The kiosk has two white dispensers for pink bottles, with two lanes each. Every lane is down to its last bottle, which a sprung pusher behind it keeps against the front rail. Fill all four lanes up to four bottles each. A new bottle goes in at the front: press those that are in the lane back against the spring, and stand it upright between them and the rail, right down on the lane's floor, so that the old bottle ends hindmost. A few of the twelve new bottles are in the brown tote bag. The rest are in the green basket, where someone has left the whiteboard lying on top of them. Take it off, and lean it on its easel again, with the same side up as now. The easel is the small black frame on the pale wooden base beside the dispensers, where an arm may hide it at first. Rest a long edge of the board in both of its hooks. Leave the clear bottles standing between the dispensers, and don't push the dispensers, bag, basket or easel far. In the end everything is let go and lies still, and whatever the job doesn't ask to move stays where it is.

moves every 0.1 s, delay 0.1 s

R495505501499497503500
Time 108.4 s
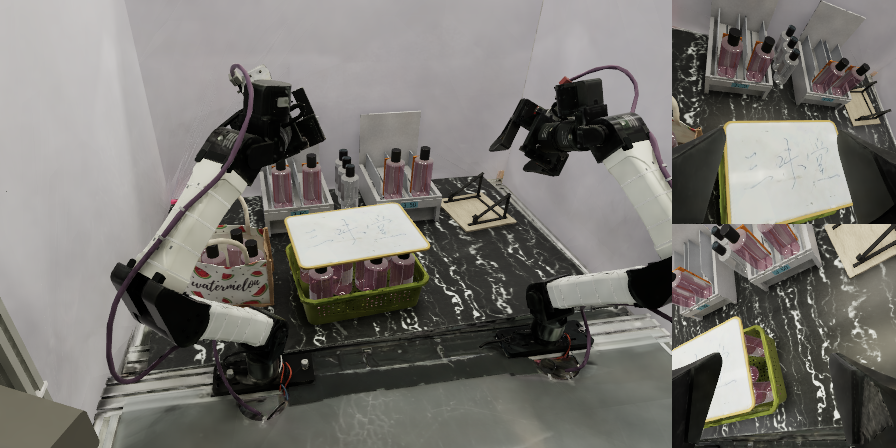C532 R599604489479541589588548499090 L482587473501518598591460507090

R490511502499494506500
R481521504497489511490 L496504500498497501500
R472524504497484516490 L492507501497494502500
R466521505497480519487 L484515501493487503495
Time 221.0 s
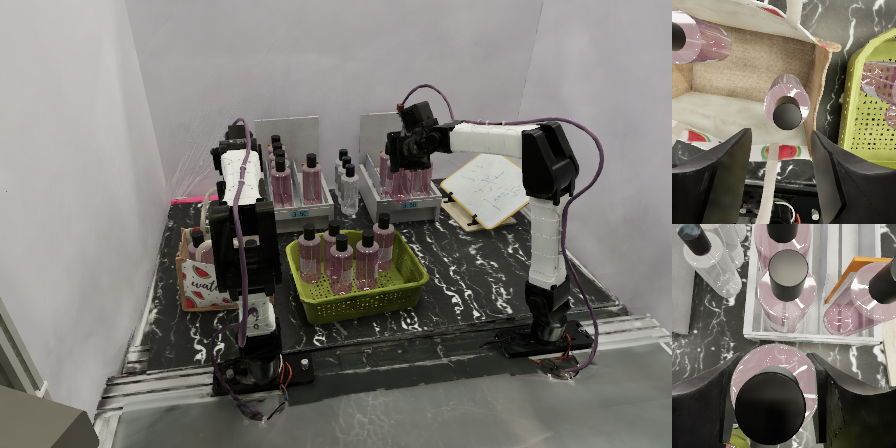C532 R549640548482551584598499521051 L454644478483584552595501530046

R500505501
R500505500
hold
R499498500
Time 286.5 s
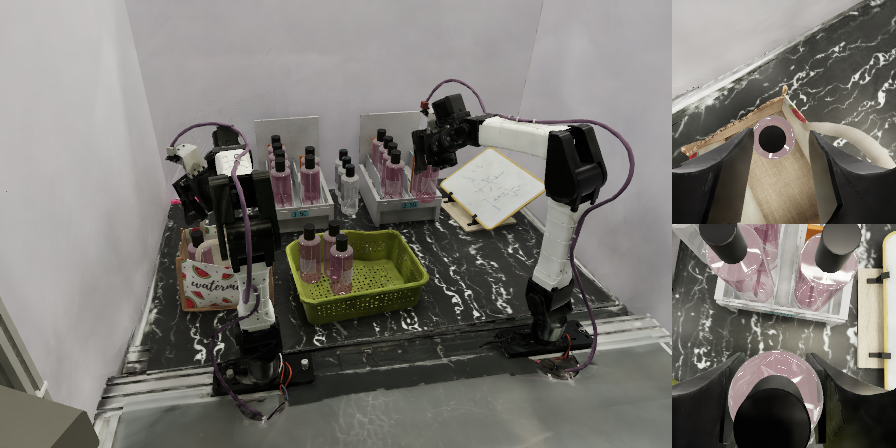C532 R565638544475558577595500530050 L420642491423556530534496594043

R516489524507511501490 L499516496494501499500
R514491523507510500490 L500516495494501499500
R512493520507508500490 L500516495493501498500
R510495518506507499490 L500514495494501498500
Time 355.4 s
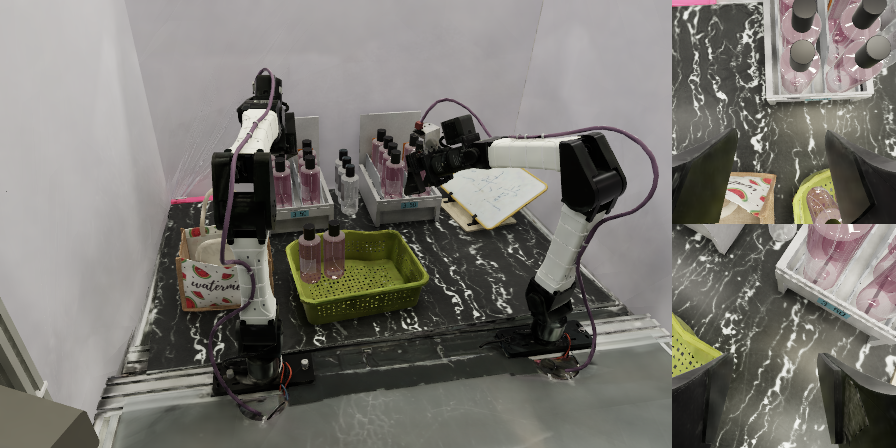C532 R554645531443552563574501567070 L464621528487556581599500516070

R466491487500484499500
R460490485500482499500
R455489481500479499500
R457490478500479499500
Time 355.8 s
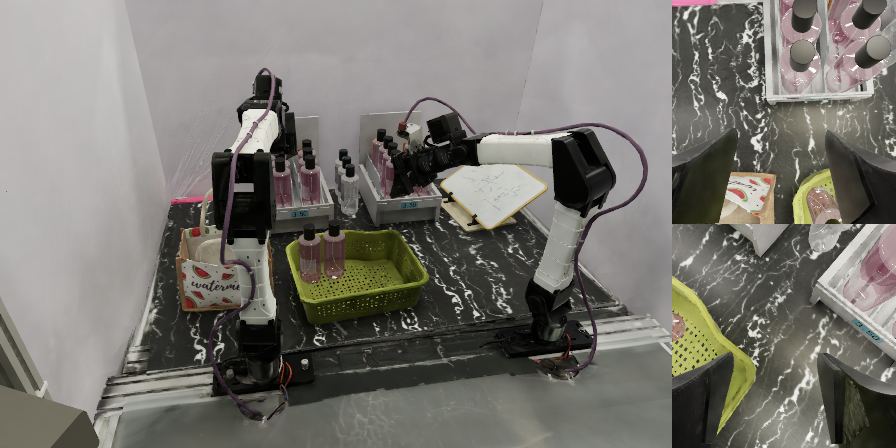C532 R544644527434554553563501578070 L464621528487556581599500516070

R465491480500481499500
R465490477500479499500
R464489475500477499500
R470490479500480500500
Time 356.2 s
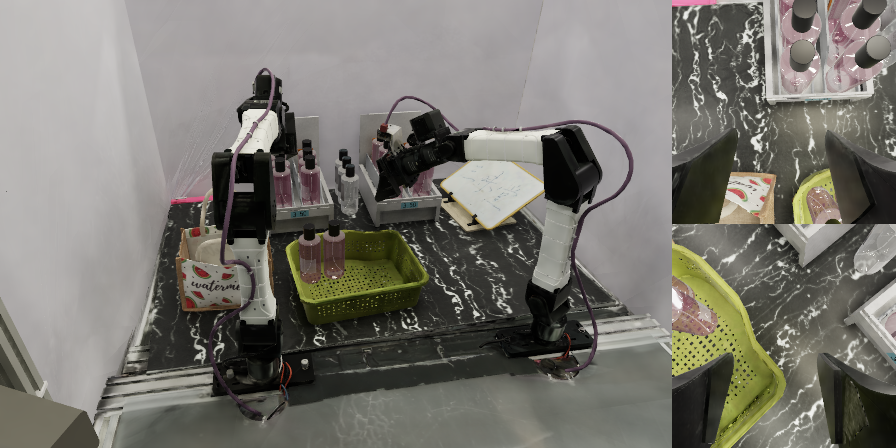C532 R532643521426555539547501588070 L464621528487556581599500516070

R469490475500479500500
R470491471500477499500
R475490477500481499500
R471490473500478499500
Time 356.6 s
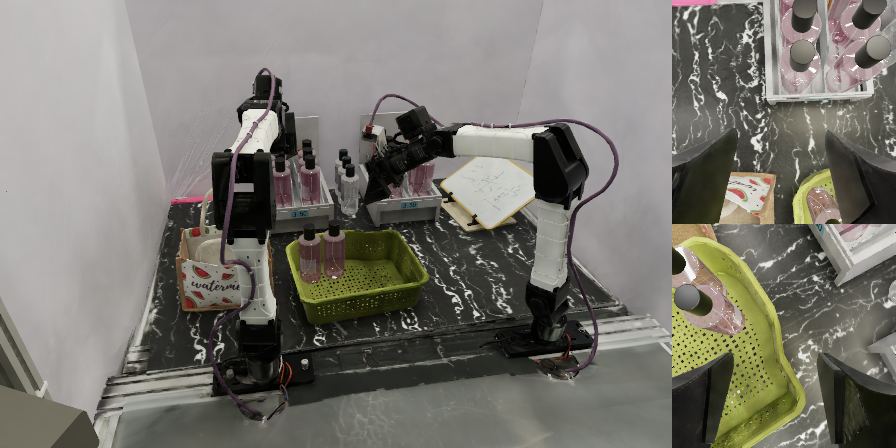C532 R522641514421556524529501596070 L464621528487556581599500516070

R471491471500477499500
R476492476500480499500
R475493473500480499500
R478494474499480498500
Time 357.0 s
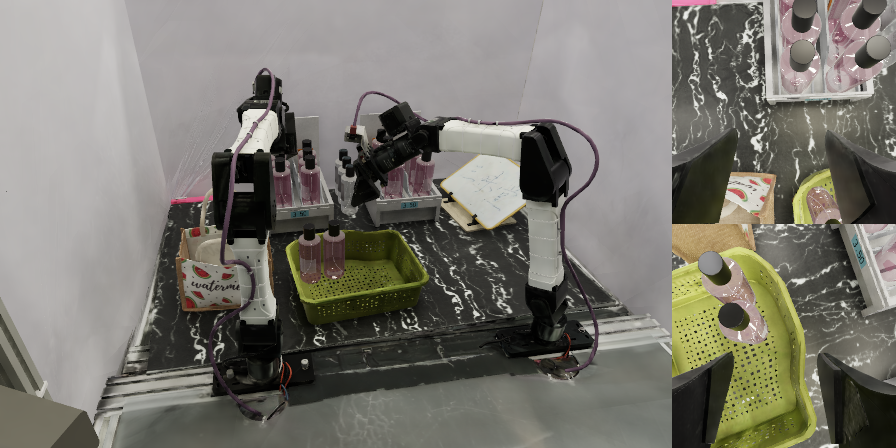C532 R513639508419557509511500599070 L464621528487556581599500516070

R478493475499481499500
R481499478499483499500
R487505480499487499500
R490506485499489499500
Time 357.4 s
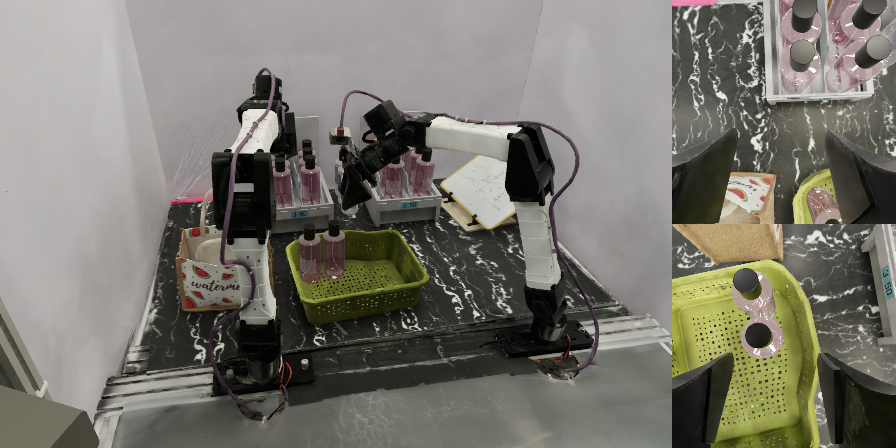C532 R506639502419559496495500600070 L464621528487556581599500516070

R490504488499491500500
R491500491500493501500
R493499493500495502500
R495500495500496502500
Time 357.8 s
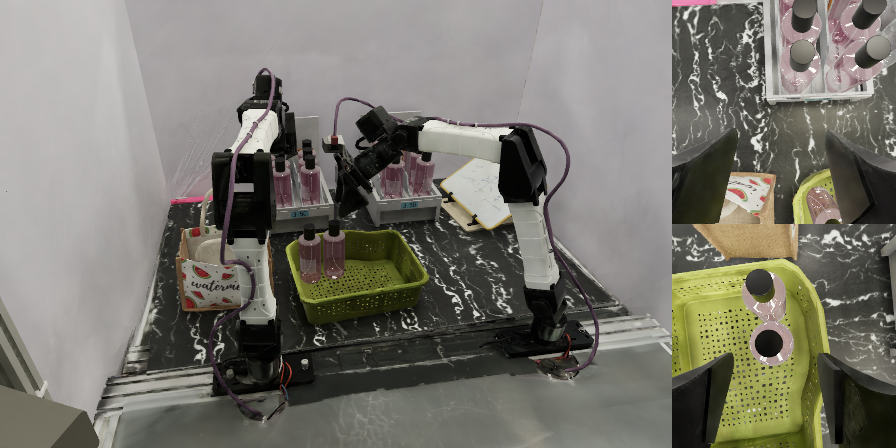C532 R504642500421560490489501599070 L464621528487556581599500516070

R495502496499497502500
R494505497499497502500
R494505497499497502500
R495506496499497502500
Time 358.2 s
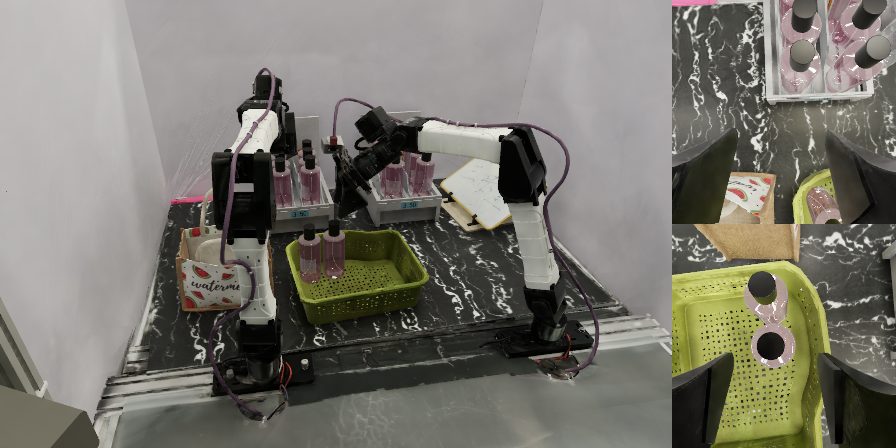C532 R503642499421560490488501599070 L464621528487556581599500516070

R496505496499497501500
R497504496499497501500
R497502496
R497502497
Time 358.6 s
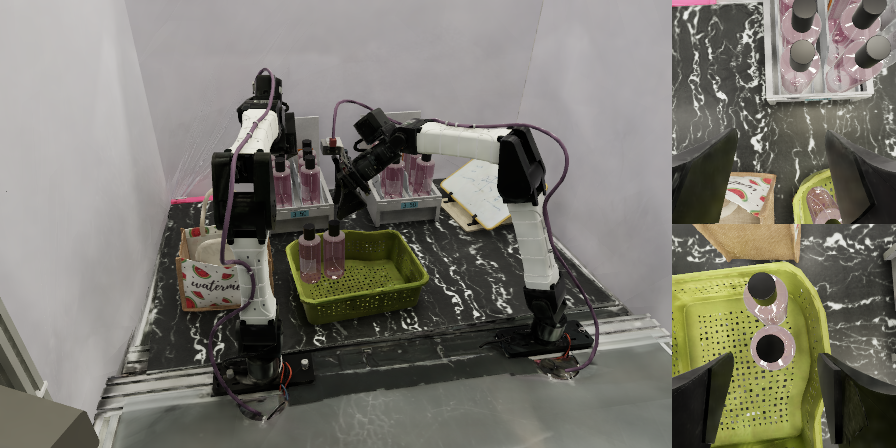C532 R503643499421560489487501599070 L464621528487556581599500516070

R497502497
R498502498
R499502499
hold
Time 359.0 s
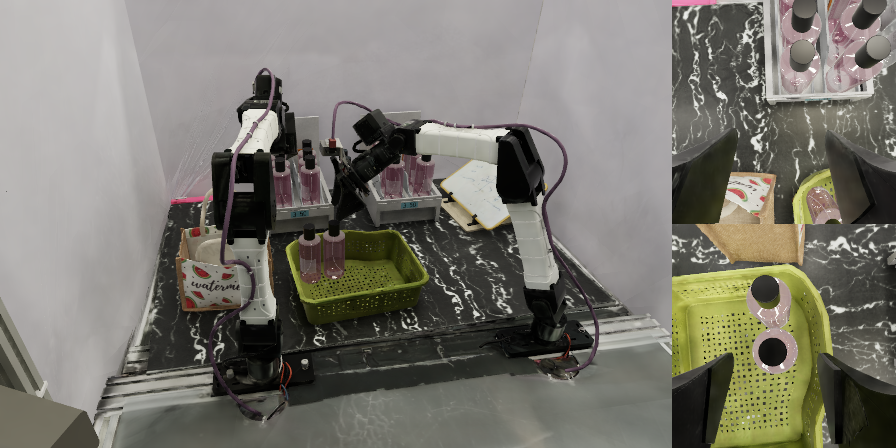C532 R502643498420559487485501599070 L464621528487556581599500516070

hold
hold
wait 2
R495504501502501502506
R489508502503501505506
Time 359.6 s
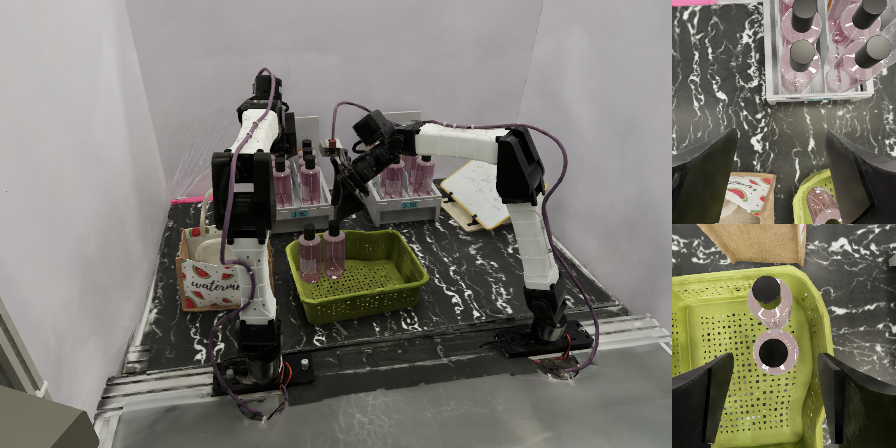C532 R502643498420559487485501599071 L464621528487556581599500516070

R486521501504501505500
R484528501504502505500
R486521503503502505500
R488524505503503504500
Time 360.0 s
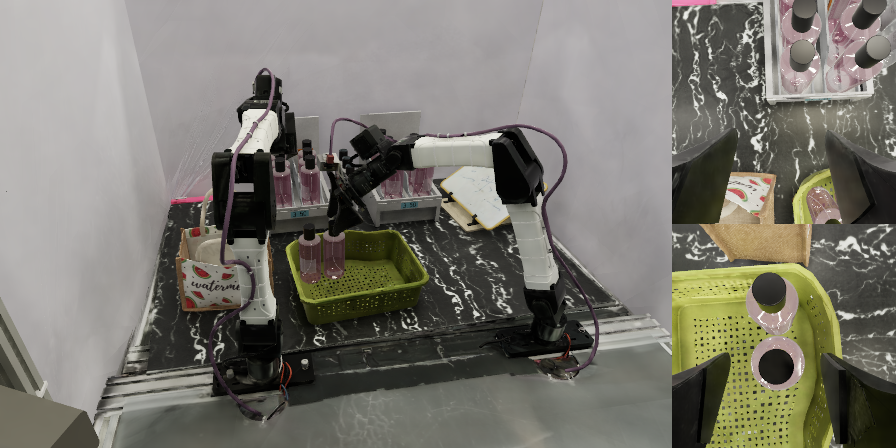C532 R500653496419557486483500598076 L464621528487556581599500516070

R489527507502504503500
R492527506502504502500
R493533504501504500500
R494535503500503499500
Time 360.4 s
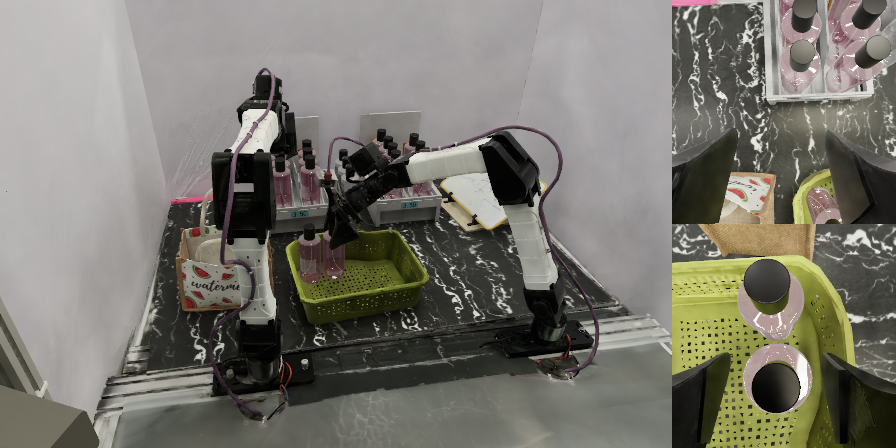C532 R498662496419556486482499598076 L464621528487556581599500516070

R495524504500503500500
R498520504500503498500
R501514503499504498500
R501507503500503498500
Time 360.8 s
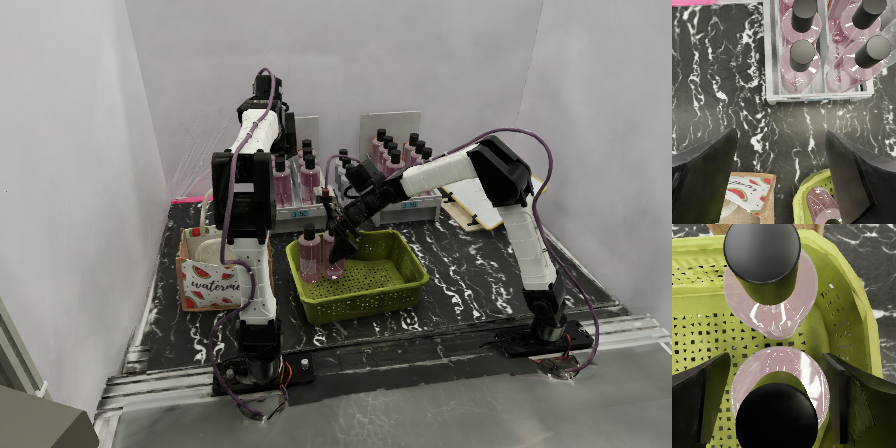C532 R497672495420558485482501598076 L464621528487556581599500516070

R501505503500503498500
R500502503500503499500
R500501503500503499500
R500501503500503499460
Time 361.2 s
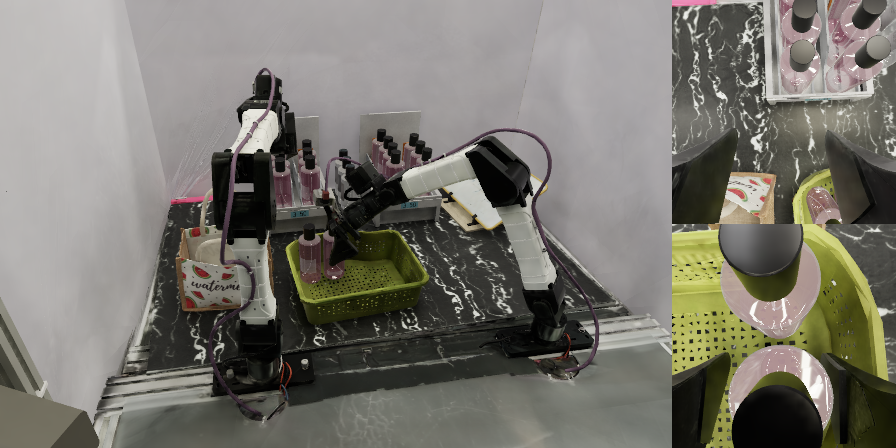C532 R498673495420558485482501598076 L464621528487556581599500516070

R501501503500503499460
R501501503500503499460
R501501502500502499460
R501501502500502499460
